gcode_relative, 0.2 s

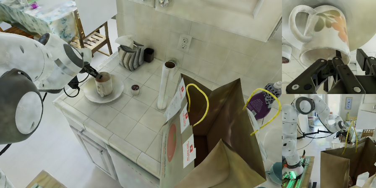R 607 282 99, 52 -11 -85, 21 98 0, 33. Camera 138 -263 756, 55 33 -76, 52 -85 1

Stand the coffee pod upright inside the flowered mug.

G91 G1 X-13.6 Y1.0 Z22.6 A0.2 B0.6 C0.4 S35.0
